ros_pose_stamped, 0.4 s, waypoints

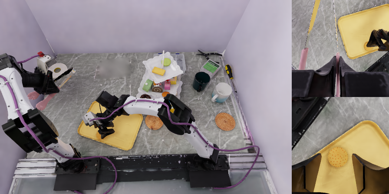R 152 216 63, -44 67 -60, 82 57 3, 64. L 279 376 257, 46 -52 -72, -60 -78 18, 5. Camera -192 7 941, 52 -3 -85, -3 -100 2
right_pose: {position: {x: 0.1522, y: 0.2163, z: 0.0631}, orientation: {x: -0.408, y: -0.795, z: -0.222, w: 0.391}}
right_gripper: {position: 0.0644}
left_pose: {position: {x: 0.2785, y: 0.3759, z: 0.2570}, orientation: {x: 0.888, y: -0.267, z: 0.320, w: 0.195}}
left_gripper: {position: 0.0052}

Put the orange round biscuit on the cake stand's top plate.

right_pose: {position: {x: 0.1545, y: 0.2174, z: 0.0229}, orientation: {x: -0.417, y: -0.797, z: -0.204, w: 0.387}}
right_gripper: {position: 0.0646}
left_pose: {position: {x: 0.2787, y: 0.3760, z: 0.2571}, orientation: {x: 0.888, y: -0.267, z: 0.320, w: 0.195}}
left_gripper: {position: 0.0000}
